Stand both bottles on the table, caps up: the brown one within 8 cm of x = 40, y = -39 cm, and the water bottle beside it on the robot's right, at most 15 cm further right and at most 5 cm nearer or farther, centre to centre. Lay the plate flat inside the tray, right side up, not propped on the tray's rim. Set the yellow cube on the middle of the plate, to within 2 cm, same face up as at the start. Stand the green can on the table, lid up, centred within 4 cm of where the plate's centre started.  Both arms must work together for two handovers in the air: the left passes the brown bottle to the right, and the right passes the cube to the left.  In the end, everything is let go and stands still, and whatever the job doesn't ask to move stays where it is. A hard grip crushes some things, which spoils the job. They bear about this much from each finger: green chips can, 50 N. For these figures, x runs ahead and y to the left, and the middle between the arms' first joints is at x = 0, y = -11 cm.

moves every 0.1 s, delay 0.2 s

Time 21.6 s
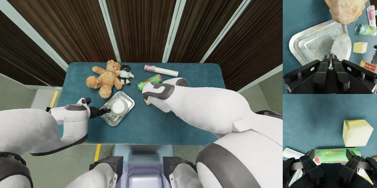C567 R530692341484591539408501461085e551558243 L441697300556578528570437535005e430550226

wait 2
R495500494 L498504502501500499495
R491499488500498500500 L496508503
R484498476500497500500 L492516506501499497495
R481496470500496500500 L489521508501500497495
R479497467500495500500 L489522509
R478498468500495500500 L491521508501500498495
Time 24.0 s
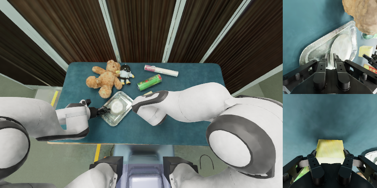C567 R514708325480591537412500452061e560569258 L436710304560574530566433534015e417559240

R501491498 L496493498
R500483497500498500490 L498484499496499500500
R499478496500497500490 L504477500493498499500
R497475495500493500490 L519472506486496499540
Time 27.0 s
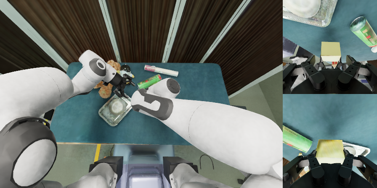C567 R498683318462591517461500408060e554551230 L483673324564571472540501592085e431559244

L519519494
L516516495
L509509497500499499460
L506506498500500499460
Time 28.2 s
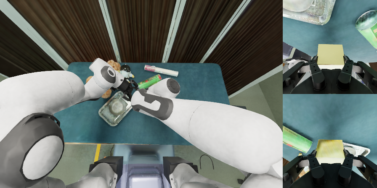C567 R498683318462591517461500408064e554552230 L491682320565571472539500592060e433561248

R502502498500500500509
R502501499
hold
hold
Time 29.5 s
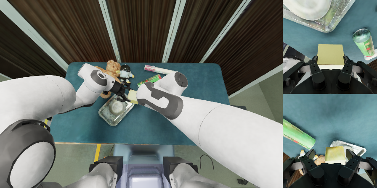C567 R504677321459590513470500405085e556550227 L479682321569571487517502599060e431557241

R520513543499481505500 L476509489501473500490
R519513543499482505500 L477512490501473500490
R520514541499482505500 L478516490501473500490
R520514542499481505500 L478517489501473501490
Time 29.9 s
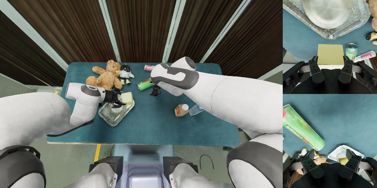C567 R513682337450587501495498400085e565558244 L468685316569571516477501597060e434551231

R521513542499481504500 L478517489501473501490
R520513543500481504500 L478515491501472501490
R519513540500483504500 L479515491501474501490
R518513538499484504500 L479515491501476501490
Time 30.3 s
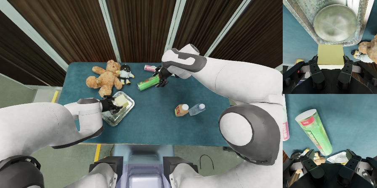C567 R521687354446583487523499403085e573573261 L458692312557571541440501580060e435550228

R515510529499487503500 L484512493501482501490
R510508523499490501500 L488510495500487501490
R504504510499495500500 L495504498500493500490
R501502504 L498502499
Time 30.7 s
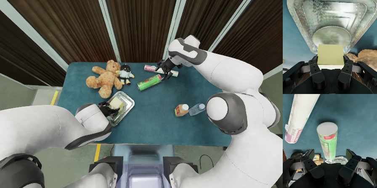C567 R528691367445580475542501409085e576591273 L451697309541571557418500558060e435551228

R500502500
R501502500
R501502500
R501502500
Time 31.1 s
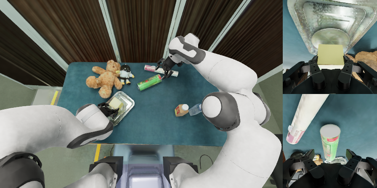C567 R529692369446579473545500411085e576595276 L450697308538571559416500555060e435551229

R500502500
hold
hold
hold
hold
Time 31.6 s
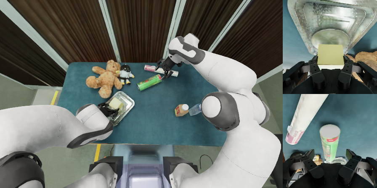C567 R529692369446580473545500411085e576596276 L450698308538571559416500554060e434551229

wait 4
R497507498 L500504500
R495513497 L500508500
R491524496 L500513500
R489529495 L499516501
R489528495 L499515500
R491524496 L499512501
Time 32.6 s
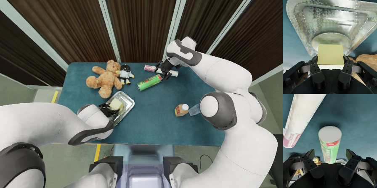C567 R526699367446580472545499411085e575598277 L450701308538571559416500555060e433552233

R495514498501500500460 L500506501
R497509498501500500460 L500503501
R499503499501500500460 L500502501500500500525
R500501500500500500460 L500502501500500500525
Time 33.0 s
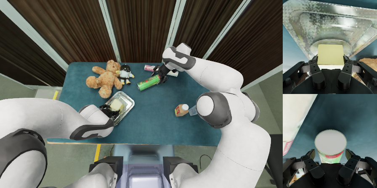C567 R523707366446580473545500411077e574601278 L450706308538571559416500554060e430555237

R500499500500500500460 L500501501500500500525
R500500499500500500460 L500500500500500500518
R500501499500500500460 L500500501500500500509
R500501499500500500460
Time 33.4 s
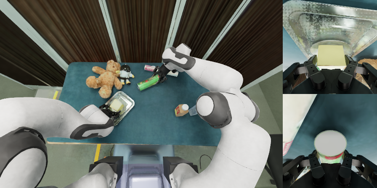C567 R523708366446580473545500411057e574601278 L450706308538571559416500554080e430555238

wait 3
R500494498 L498497498
R500487497 L497493496
R500475493500502496490 L495487492
R500467490500504493490 L494483489
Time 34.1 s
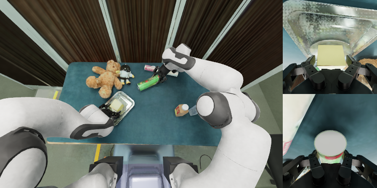C567 R522707365446580473545500411057e574599277 L449706308538571559416500554085e430555237

R498465481500506487490 L493480487
R497468476500508482490 L492479488
R497471471500509478490 L489478489
R496470470500510477490 L486477490
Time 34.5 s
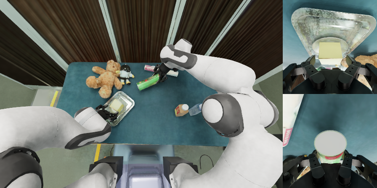C567 R522695360456586476538494408057e571585271 L447699304538571559416500554085e434551228

R498471470500511477490 L482475491
R498471471500511477490 L480474492
R499471470500510476490 L479474492
R498472470500510476490 L479474493
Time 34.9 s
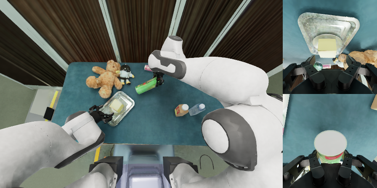C567 R521683347483596480520484403057e560568257 L440690301538571559416500554085e440547214

R498478468500511476490 L480474492
R498484466500511477490 L480474492
R498492463500510477490 L481476492
R497495461500510477490 L482477493
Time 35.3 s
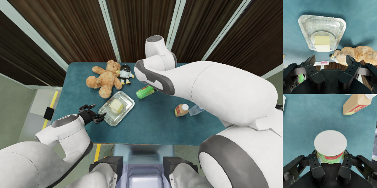C567 R520674333513597480498480402057e553560246 L431679298538571559416499554085e445546200

R497497460500510476490 L486482494
R496496461500510476490 L490487495
R496496462500511476490 L496495496
R495497462500511477490 L499499498
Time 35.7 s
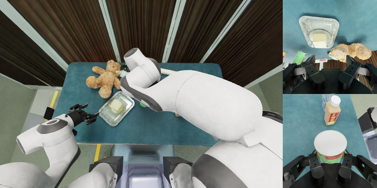C567 R519673316542587475477484404057e546559242 L424671296538571559416500554085e450547191

R495497465499510478490
R495496466500509479490
R496496475500507484490
R496496483500505489490
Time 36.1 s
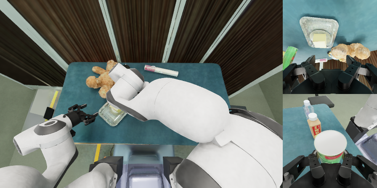C567 R517672299564570466459494409057e539561243 L424670296538571559416500554085e450548190

R498496494500503495490
R499496500
R499498502
R499498502
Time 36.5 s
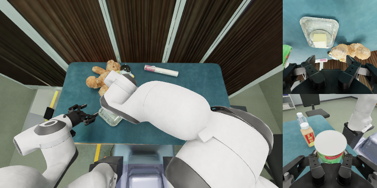C567 R517672292570560462453500412057e536564244 L424670296538571559416500554085e450548190

R499498502
R499498502
R500498501
hold
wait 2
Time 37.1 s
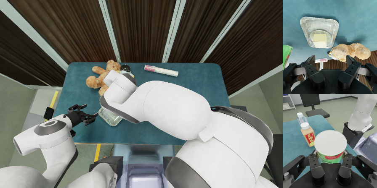C567 R516672292570561462453500412057e536564245 L424670296538571559416500554085e451548190

R500505500
R500510500
R500516500
R500518500
R500513500
R500509500
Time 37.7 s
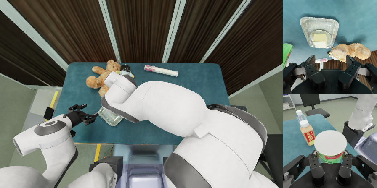C567 R516676292570560462453499412057e535565246 L424670296538571559416500554085e451548190

R500503501501500500524
R500502501501500500524
R500501500500500500524
R500501500500500500517
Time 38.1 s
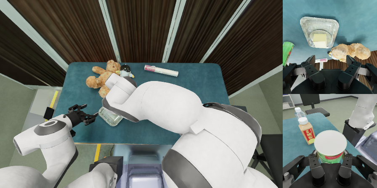C567 R516679293570560462453500412060e534566247 L424670296538571559416500554085e451548190

R500501500500500500509
hold
hold
R496497502
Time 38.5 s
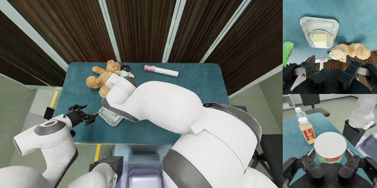C567 R516679293570560462453500412081e534566247 L424670296538571559416500554085e451548190

R492492504
R485482508
R481477509
R479475510
R480477510
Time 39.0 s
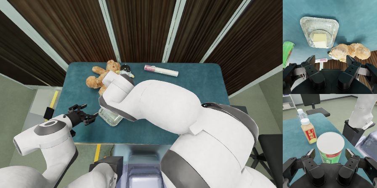C567 R512674295570561463453500412081e533567248 L424670296538571559416500554085e451548190

R484482508
R488486506
R494494502
R498499500
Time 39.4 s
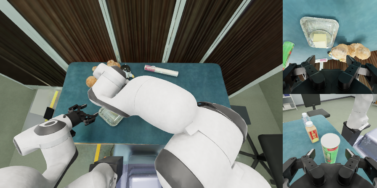C567 R505665299570561463453500412081e531569248 L424670296538571559416500554085e451548190

hold
hold
hold
hold
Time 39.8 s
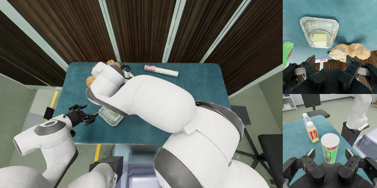C567 R504665299570560463453500412081e530570249 L424670296538571559416500554085e451548190

hold
hold
hold
hold
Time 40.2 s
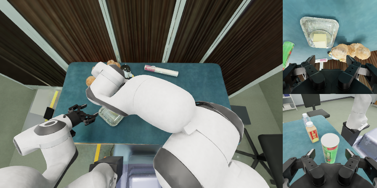C567 R504665299570560463453500412081e530570249 L424670296538571559416500554085e451548190

hold
hold
hold
hold
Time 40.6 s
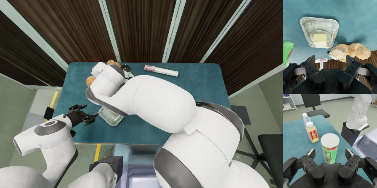C567 R504665299570560463453500412081e530570249 L424670296538571559416500554085e451548190

hold
hold
hold
hold
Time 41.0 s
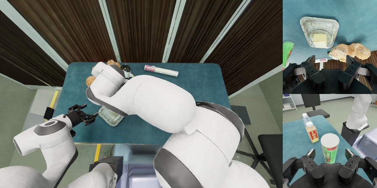C567 R504665299570560463453500412081e530570249 L424670296538571559416500554085e451548190

done
